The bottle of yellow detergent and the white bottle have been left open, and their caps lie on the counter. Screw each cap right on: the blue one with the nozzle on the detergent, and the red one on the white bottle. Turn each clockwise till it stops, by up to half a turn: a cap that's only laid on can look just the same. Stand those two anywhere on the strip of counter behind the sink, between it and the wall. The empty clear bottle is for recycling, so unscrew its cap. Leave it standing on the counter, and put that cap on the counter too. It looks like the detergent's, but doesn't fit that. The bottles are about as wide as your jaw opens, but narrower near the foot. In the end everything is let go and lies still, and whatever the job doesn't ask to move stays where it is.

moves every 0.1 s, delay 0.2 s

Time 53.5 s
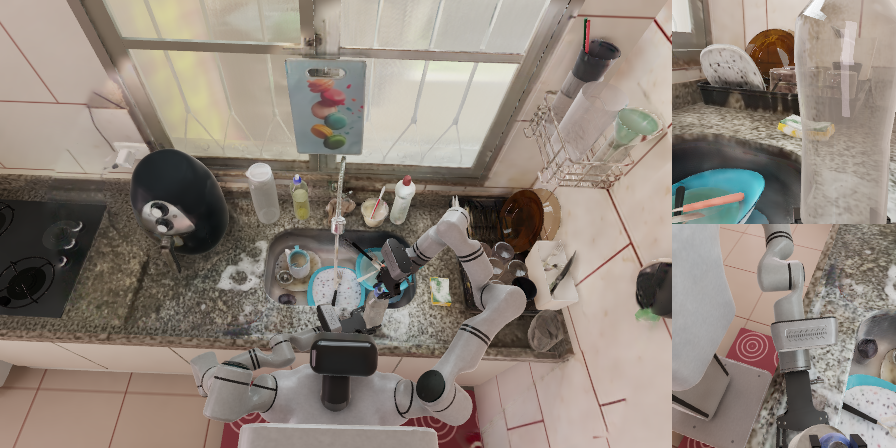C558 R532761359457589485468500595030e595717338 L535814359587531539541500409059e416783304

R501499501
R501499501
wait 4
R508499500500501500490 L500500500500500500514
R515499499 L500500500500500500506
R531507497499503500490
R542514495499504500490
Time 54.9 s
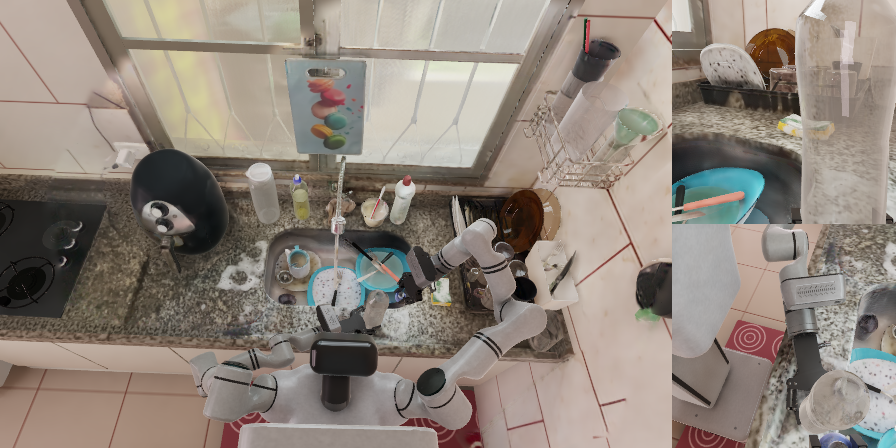C558 R550769357456589488473499596030e607721327 L534814359587531539541500409063e414782304

R512569496499505500490 L476497490
R506572497499505500490 L471496488
R502565497499504501490 L470495487
R501557497499503501490e497539489 L470494488
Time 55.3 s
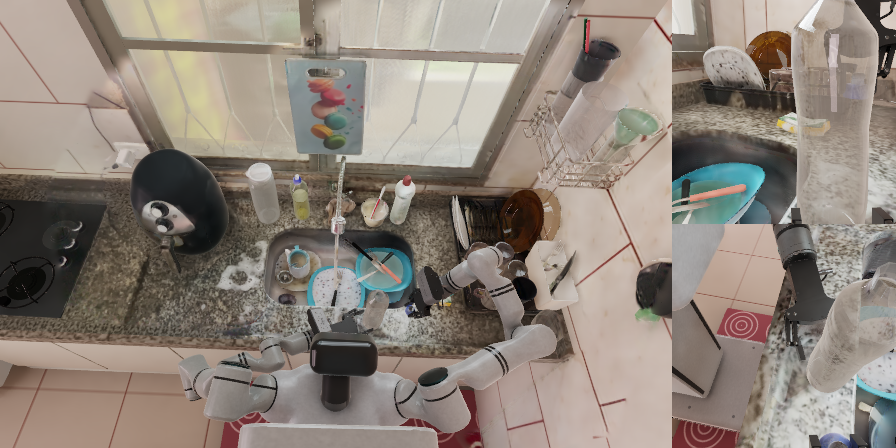C558 R560795357456590492482500598030e615733317 L526812355587530539541500409063e407779301

R499541498e495531493 L478495492
R497529498 L485498495
R497516500 L494498497
R499509499 L498499499
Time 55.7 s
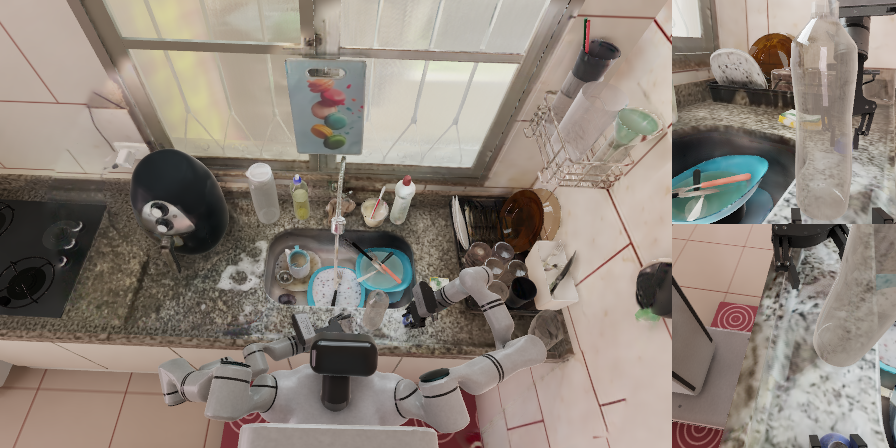C558 R561816356456590493485500599030e614746313 L516810351587531539541500409063e399772297

R499504500
R499502499
L501498500
L501498500
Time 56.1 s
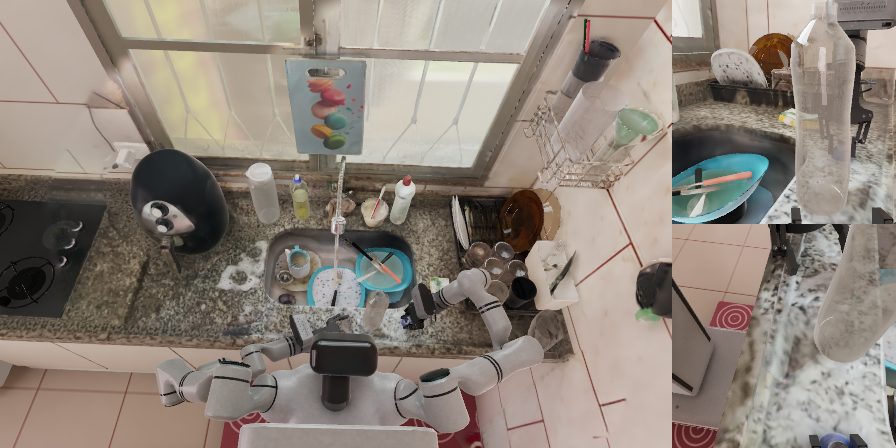C558 R561819356456589493485500599030e614748312 L515810350587531539541500409063e397771297

hold
hold
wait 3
R500501500500501500523
R500501500500501500523
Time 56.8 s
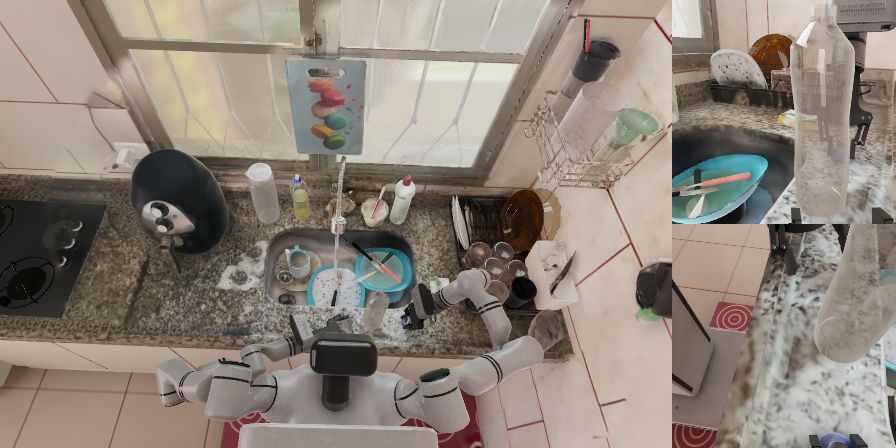C558 R560819356456589493485500599030e614749312 L515810350587531539541500409063e397771297

R500500499500500500517
hold
hold
hold
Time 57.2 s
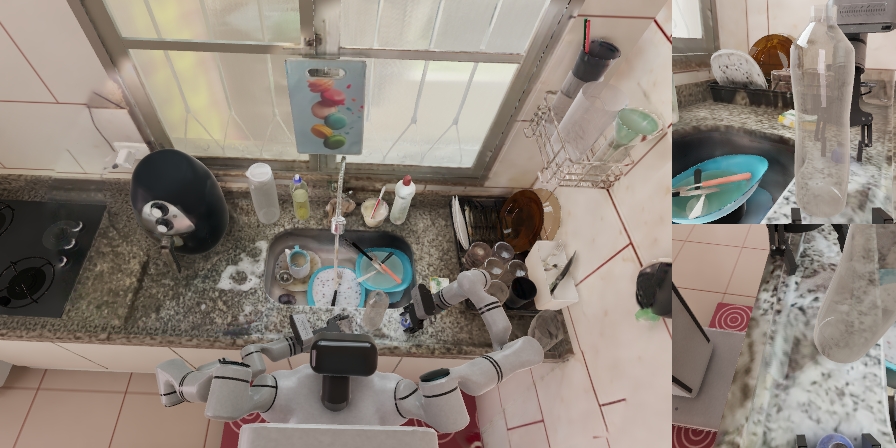C558 R560819356455589493485500599051e614749312 L515810350587531539541500409063e397771297

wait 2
R501499500
R504493501
R507487502
R511478503
R514471503
R515470503
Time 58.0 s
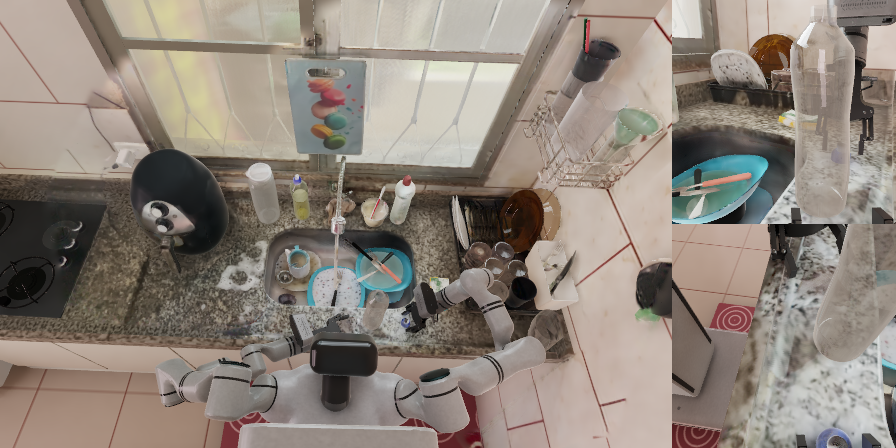C558 R562815356455589493486501599051e615746312 L515810350587531539541500409063e397771297

R514473503
R510481503
R506488502
R503494501
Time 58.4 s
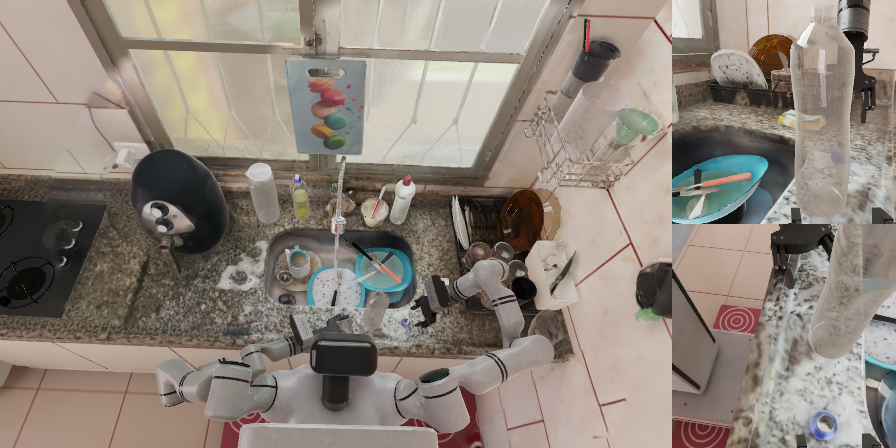C558 R568805357455589493486500599051e616740312 L515810350587531539541500409063e397771297

R501497501
hold
hold
hold
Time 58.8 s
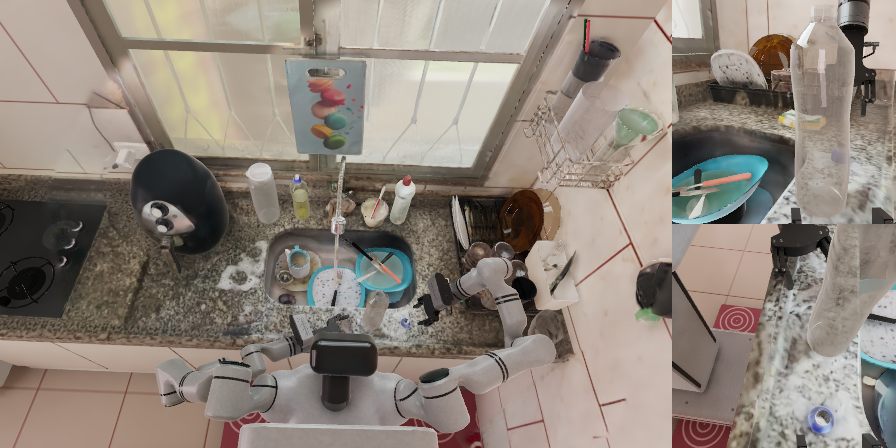C558 R569803357455589493486500599051e616739313 L515810350587531539541500409063e397771297

hold
hold
hold
hold
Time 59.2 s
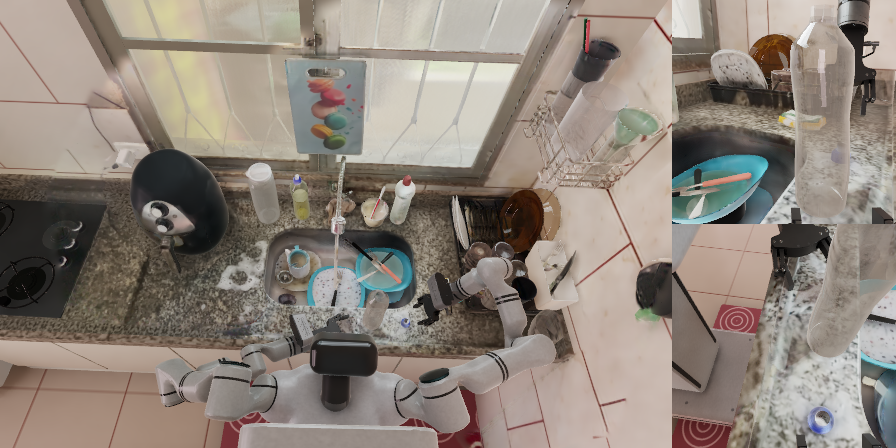C558 R569802357455589493486500599051e616738313 L515810350587531539541500409063e397771297

hold
hold
hold
hold
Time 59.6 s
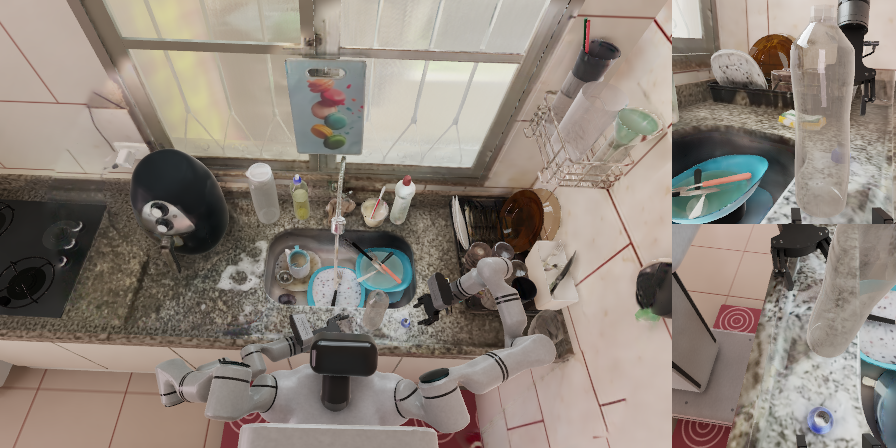C558 R569802357455589493486500599051e616738313 L515810350587531539541500409063e397771297

hold
hold
hold
hold
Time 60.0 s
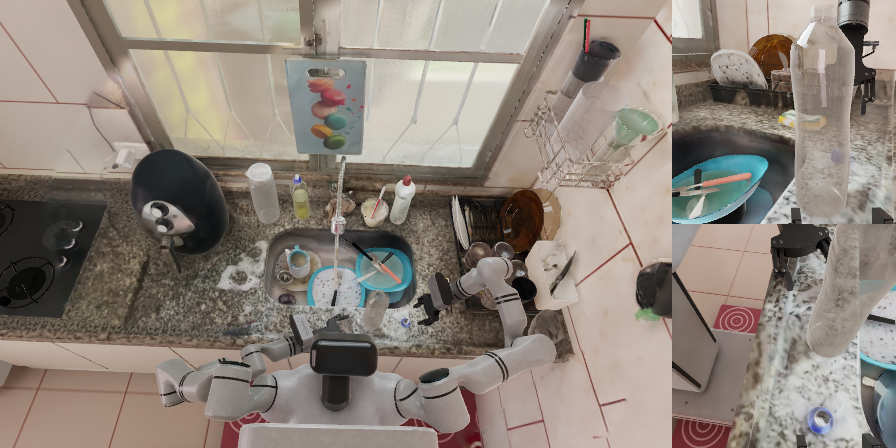C558 R569802357455589493486500599051e616738313 L515810350587531539541500409063e397771297

done
